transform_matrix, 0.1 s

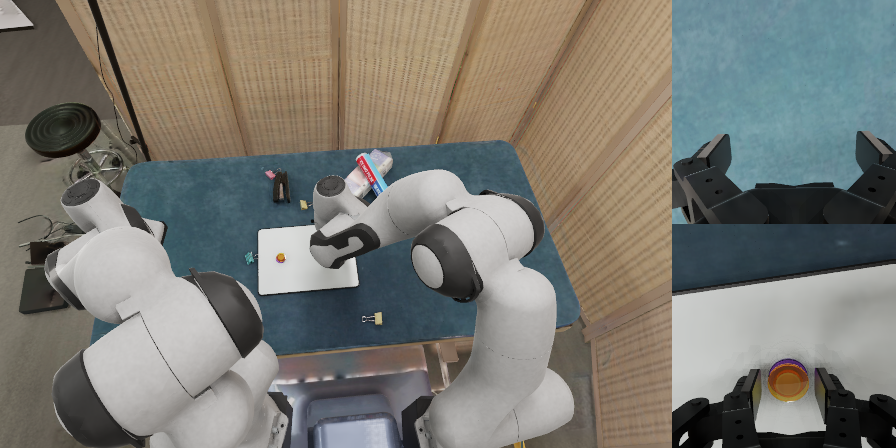R 465 63 32, -1 0 -100, -100 0 1, 38. L 319 507 198, 0 0 -100, -100 1 0, 85. Camera -97 45 1128, 51 0 -86, 2 -100 1
right matrix: 0.004 -1.000 -0.006 0.465 -1.000 -0.004 -0.002 0.063 0.002 0.006 -1.000 0.032; gripper: 0.038
left matrix: -0.014 -1.000 0.001 0.319 -1.000 0.014 -0.005 0.507 0.005 -0.001 -1.000 0.198; gripper: 0.085

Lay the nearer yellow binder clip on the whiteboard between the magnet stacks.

right matrix: 0.005 -1.000 -0.010 0.464 -1.000 -0.005 0.000 0.063 0.000 0.010 -1.000 0.036
left matrix: -0.014 -1.000 0.001 0.320 -1.000 0.014 -0.005 0.507 0.005 -0.001 -1.000 0.198
